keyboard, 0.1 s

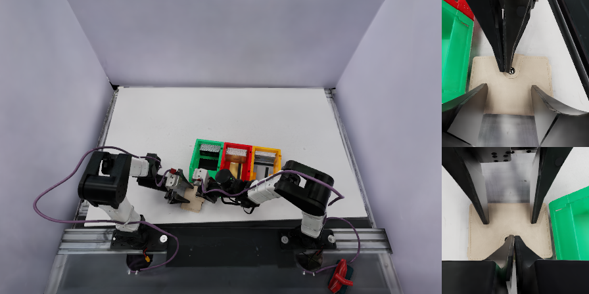R -85 920 339, -87 46 18, 21 1 98, 0. L -120 924 340, 94 31 -15, -15 0 -99, 54. Camera 957, 0 86 52, 100 -1 0

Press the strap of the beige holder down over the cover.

R> s1
